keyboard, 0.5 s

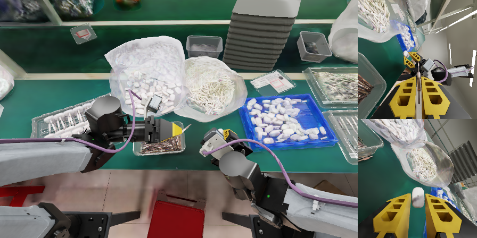R 132 468 195, -9 39 92, 65 -67 35, 21. L -11 399 183, 99 15 8, 17 -95 -27, 5. Camera 546, -1 88 48, 100 2 0

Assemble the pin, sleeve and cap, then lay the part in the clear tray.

R> a5 r21 s3 i6 q9 l18 x6 L> x5
